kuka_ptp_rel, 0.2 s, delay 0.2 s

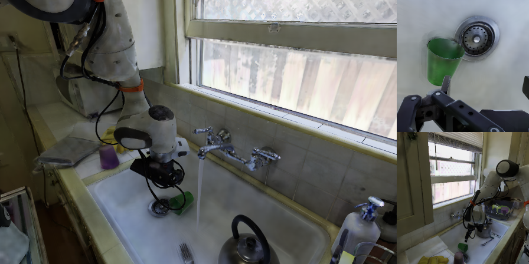R joints -22 31 24 -140 37 176 -62, 481 35 -7, 12 26 -96, -39 90 19, 89. Camera 163 -532 547, 58 67 -47, 76 -65 1

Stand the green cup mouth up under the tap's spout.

PTP_REL {A1 -1.76, A2 4.20, A3 2.00, A4 0.47, A5 -0.66, A6 7.54, A7 1.94}
